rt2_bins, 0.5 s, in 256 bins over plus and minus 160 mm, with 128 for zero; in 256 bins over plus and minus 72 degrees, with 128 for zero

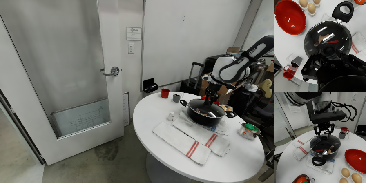R 591 -126 154, 0 0 -100, -75 66 0, 61. Camera 344 731 605, 71 -53 -47, -59 -81 3

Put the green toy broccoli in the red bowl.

0 128 128 128 128 128 129 48
